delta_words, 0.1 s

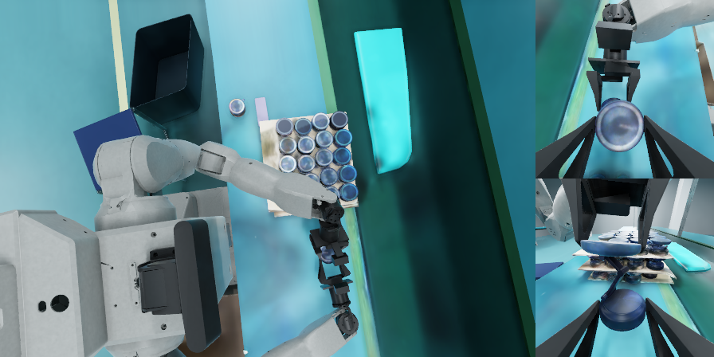R 211 1121 -155, -24 8 97, 97 1 24, 57. L 194 1047 -125, 9 73 -67, -97 -8 -22, 61. Camera 1216, 0 99 11, 100 0 0

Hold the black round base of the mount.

R left 2 down 1 tipaway 0 close 41 L left 3 away 1 tipleft 1 close 41
